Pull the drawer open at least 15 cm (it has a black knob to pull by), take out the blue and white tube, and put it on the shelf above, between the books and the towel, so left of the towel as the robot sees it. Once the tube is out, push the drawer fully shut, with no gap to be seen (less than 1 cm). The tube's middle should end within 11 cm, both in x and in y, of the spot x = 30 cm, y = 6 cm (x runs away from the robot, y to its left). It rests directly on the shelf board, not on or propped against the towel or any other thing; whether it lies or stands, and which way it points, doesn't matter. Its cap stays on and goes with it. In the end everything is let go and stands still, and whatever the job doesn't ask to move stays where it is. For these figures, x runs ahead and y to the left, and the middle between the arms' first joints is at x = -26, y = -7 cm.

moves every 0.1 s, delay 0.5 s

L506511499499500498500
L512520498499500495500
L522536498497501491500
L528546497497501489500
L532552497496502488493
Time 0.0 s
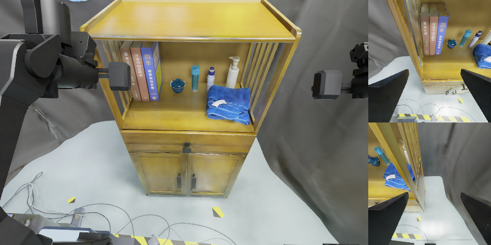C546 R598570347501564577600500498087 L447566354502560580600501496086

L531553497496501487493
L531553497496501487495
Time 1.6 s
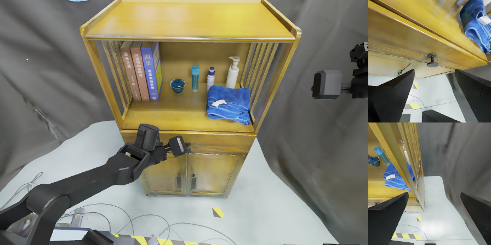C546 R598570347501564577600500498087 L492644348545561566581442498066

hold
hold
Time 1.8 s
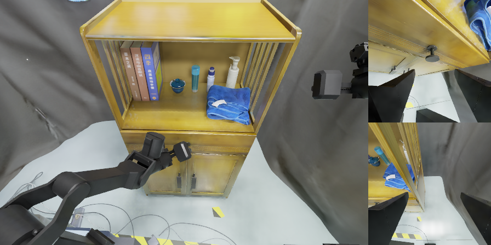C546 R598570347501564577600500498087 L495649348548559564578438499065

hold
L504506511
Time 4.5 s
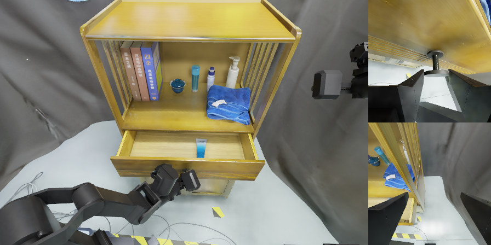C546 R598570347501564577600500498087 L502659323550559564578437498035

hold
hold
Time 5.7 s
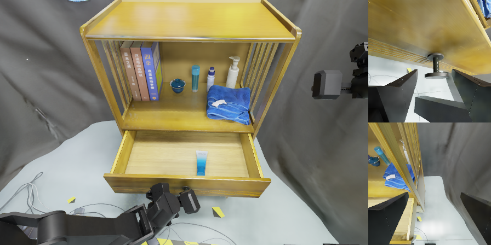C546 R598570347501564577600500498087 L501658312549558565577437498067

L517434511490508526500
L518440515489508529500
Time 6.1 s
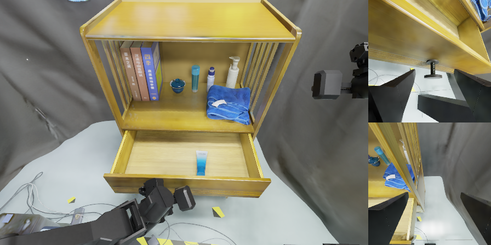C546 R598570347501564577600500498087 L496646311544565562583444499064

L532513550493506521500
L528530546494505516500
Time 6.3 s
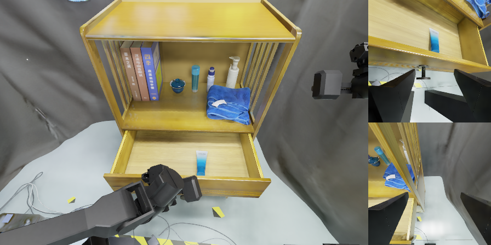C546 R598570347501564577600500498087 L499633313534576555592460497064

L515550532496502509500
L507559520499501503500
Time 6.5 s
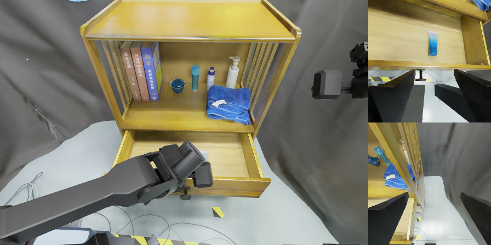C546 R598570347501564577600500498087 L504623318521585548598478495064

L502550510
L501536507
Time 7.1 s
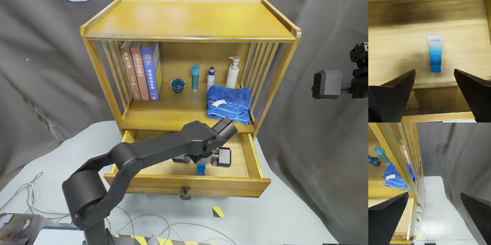C546 R598570347501564577600500498087 L515646339503591540599502490064

hold
L503510503498500500500
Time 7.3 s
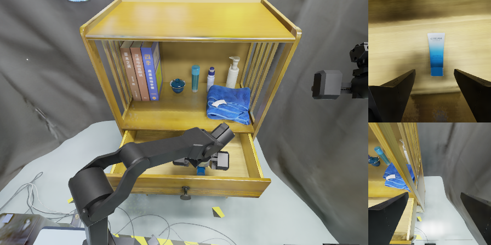C546 R598570347501564577600500498087 L515650340502592540599502490064

L505520507
L505527511497501500500
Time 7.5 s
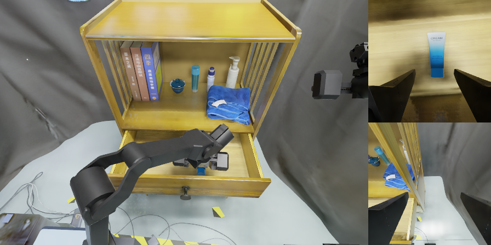C546 R598570347501564577600500498087 L515650340503592540599502490064

L506528511
L504525510
L503523508
L501520507
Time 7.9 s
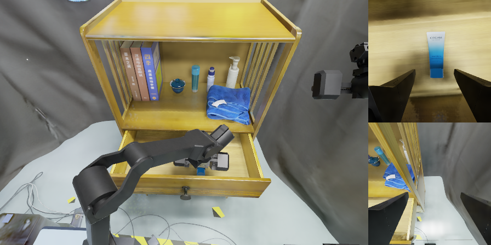C546 R598570347501564577600500498087 L516653341503592538599502490064

L501519506
L501511504499500500460
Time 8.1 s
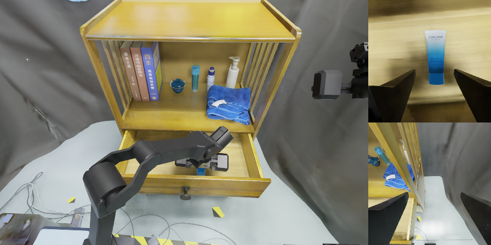C546 R598570347501564577600500498087 L516659344503593537599501489064

L501505502499500500460
L501501500499500500460
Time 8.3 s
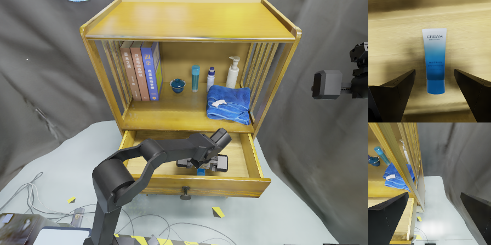C546 R598570347501564577600500498087 L517663345503593537599501489064

L500501500500500500470
L500501500500500500472
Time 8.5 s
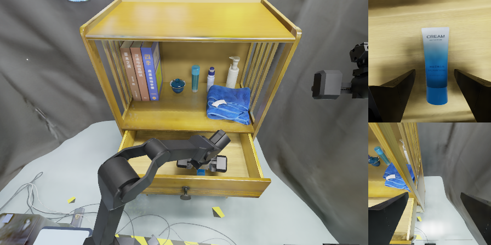C546 R598570347501564577600500498087 L517667347503593537599501489064

L500501499500500500472
L500488497500500501472
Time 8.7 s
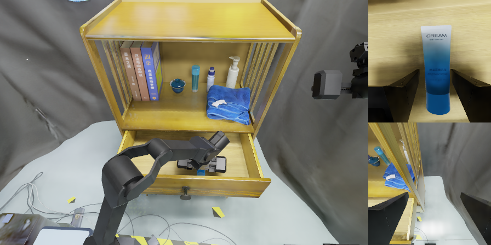C546 R598570347501564577600500498087 L517668347503593536599501489031

L500475496
L499455494
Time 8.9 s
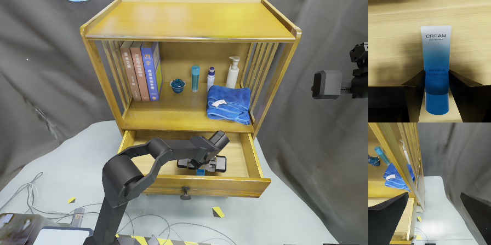C546 R598570347501564577600500498087 L517668347503593536599501489029

L499441494
L494433497
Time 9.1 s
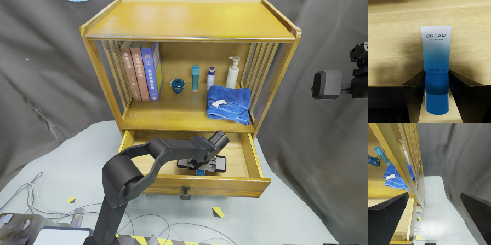C546 R598570347501564577600500498087 L517668347503593536599501489029

L490433501
L489447503
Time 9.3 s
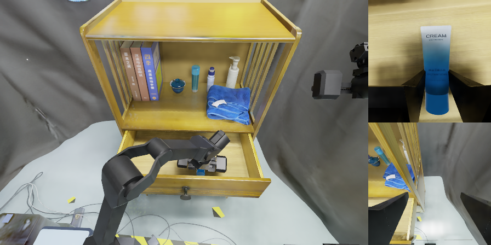C546 R598570347501564577600500498087 L517664346502593535599503488029

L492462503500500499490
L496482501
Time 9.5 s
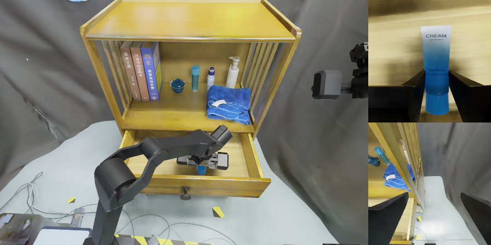C546 R598570347501564577600500498087 L517653345502593536599502488029

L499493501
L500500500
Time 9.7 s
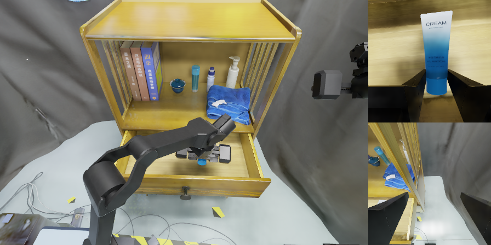C546 R598570347501564577600500498087 L516640345502593536599502489010

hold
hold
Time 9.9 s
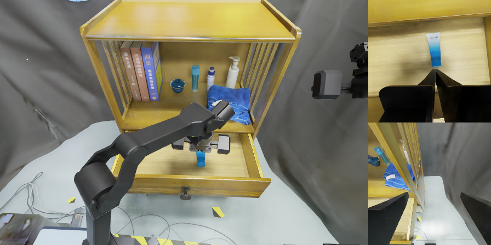C546 R598570347501564577600500498087 L514632346502593536599502489000

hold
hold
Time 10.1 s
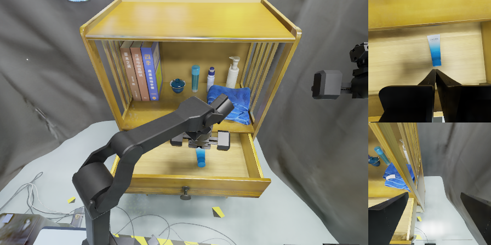C546 R598570347501564577600500498087 L513630346503593536599501489000

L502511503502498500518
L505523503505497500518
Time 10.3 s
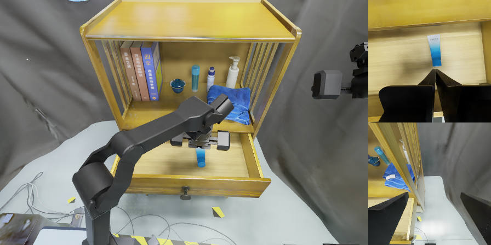C546 R598570347501564577600500498087 L513630346503593536599501489000

L509538505507495500540
L511547506509494500529
L508541506508494500535
L507531504506496500515
L504514503503498499508
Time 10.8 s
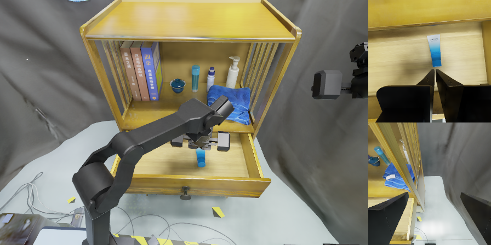C546 R598570347501564577600500498087 L514634346502592539600502491021

L501504501
hold
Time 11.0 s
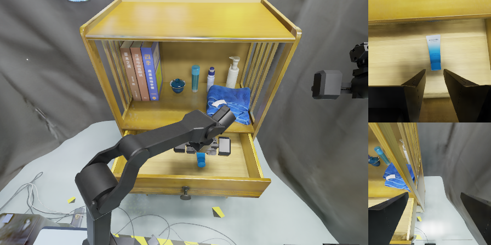C546 R598570347501564577600500498087 L516643347501590544600502495049

hold
hold
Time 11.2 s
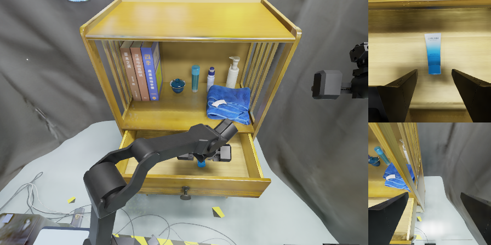C546 R598570347501564577600500498087 L518650348499588548600502498067

hold
L501509506
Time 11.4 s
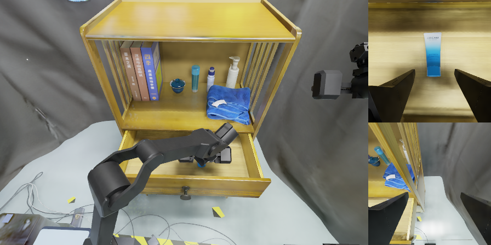C546 R598570347501564577600500498087 L518651348499587549600502498065

L500519511
L499525514
L499526515
L500524513
L500521512
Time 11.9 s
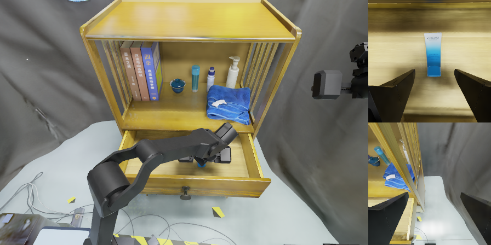C546 R598570347501564577600500498087 L518652349499587549600502499065

L500518511
L500517510
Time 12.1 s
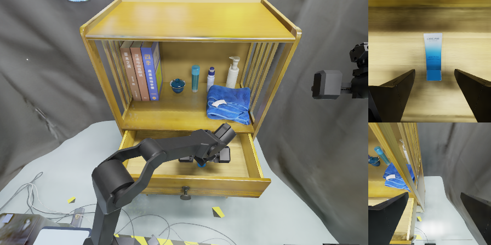C546 R598570347501564577600500498087 L518657352499587549600502499065

L500510506500499500460
L500505503500499500460
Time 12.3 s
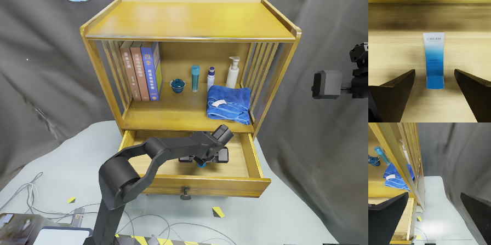C546 R598570347501564577600500498087 L518662355499587549600502499065

L500501501500500500460
L499501500500500500470
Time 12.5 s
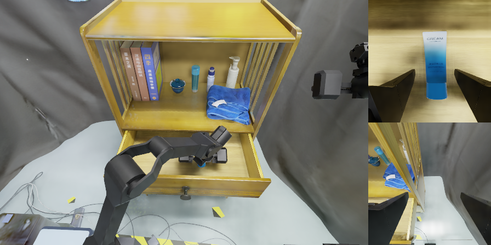C546 R598570347501564577600500498087 L518666357499587549600502499065

L500501500500500500471
L500501500500500500471
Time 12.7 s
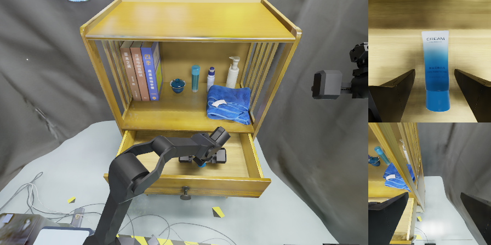C546 R598570347501564577600500498087 L518668358499587549600502499050

L500500500500500500471
hold
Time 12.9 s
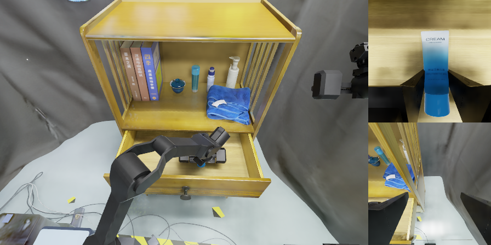C546 R598570347501564577600500498087 L518668359499587549600502499029

hold
hold
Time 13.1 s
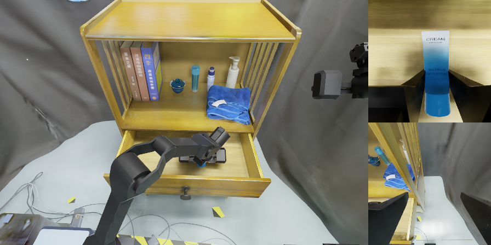C546 R598570347501564577600500498087 L518668359499587549600502499029

L499492494
L499483489
L500471481
L500462475
L498453473
L495447476
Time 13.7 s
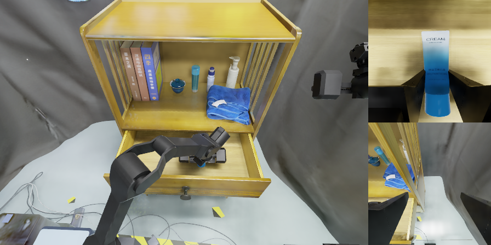C546 R598570347501564577600500498087 L517668358499587549600502499029

L492444488
L490444499
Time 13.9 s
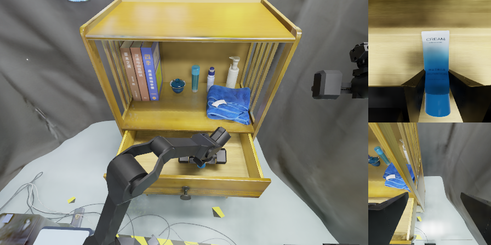C546 R598570347501564577600500498087 L517663354499587549600502499029

L491456504
L493468503
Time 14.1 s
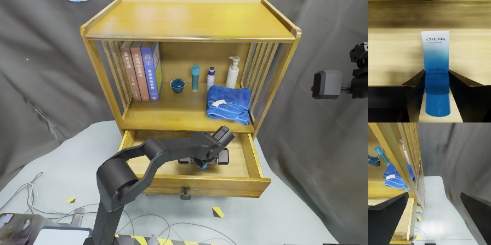C546 R598570347501564577600500498087 L518654349499587549600502499029

L497484501
L500494501
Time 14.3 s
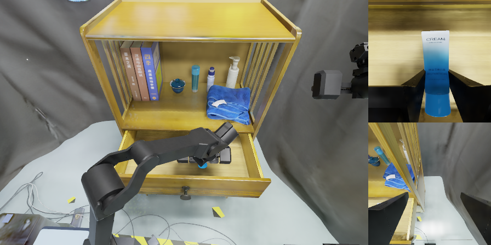C546 R598570347501564577600500498087 L516643345499587549600502499029

hold
hold
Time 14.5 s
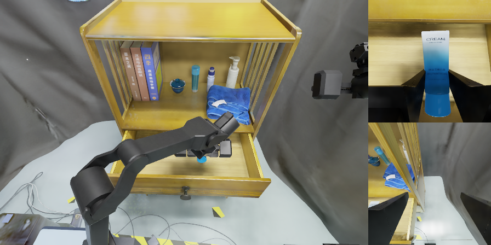C546 R598570347501564577600500498087 L514633346499587549600502500029

L500498500
L500498500
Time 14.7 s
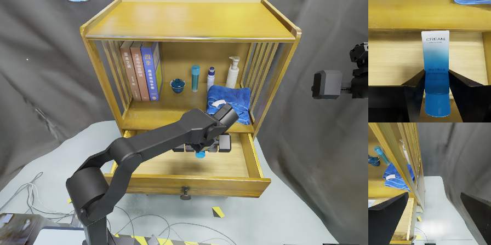C546 R598570347501564577600500498087 L513630346499587549600502499029

hold
L495499511
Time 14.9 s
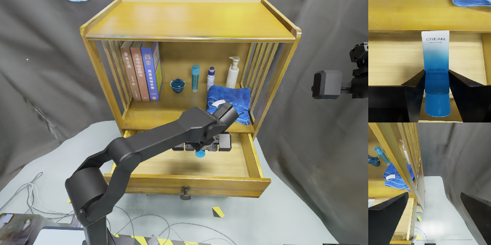C546 R598570347501564577600500498087 L513630346499587549600502499029

L491500522
L483500538
L478501548
L475501555
L474501556
L474501556
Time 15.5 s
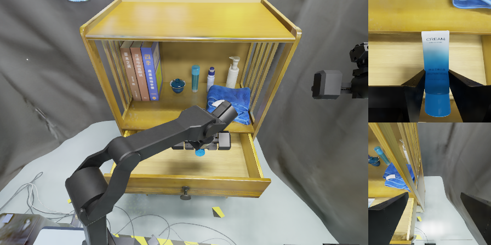C546 R598570347501564577600500498087 L512630351499587549600501500029

L475500555
L478503547
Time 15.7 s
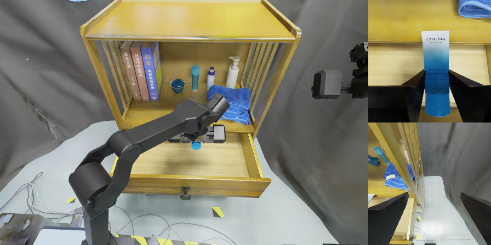C546 R598570347501564577600500498087 L508630360499587549600501500029

L481505541
L487510530
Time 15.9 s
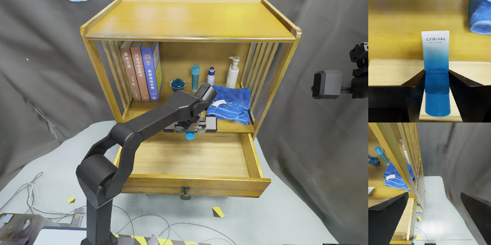C546 R598570347501564577600500498087 L503630369499587549600501500029

L490514523
L494515512
